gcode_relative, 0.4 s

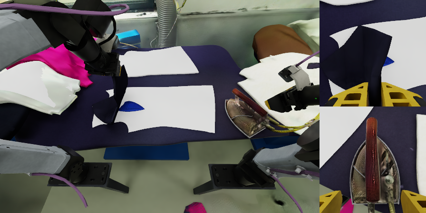R 222 -409 180, 52 27 -81, 46 -89 0, 58. L 288 164 249, 49 -7 -87, -11 -99 1, 9. Camera -84 -8 553, 59 2 -81, 1 -100 -1

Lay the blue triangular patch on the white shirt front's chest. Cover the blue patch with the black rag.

T1 G91 G1 X2.1 Y0.4 Z-11.4 A-1.0 B1.7 C-0.1 S58.2
T2 G91 G1 X1.4 Y-75.8 Z-58.0 A0.6 B1.6 C-1.5 S0.0
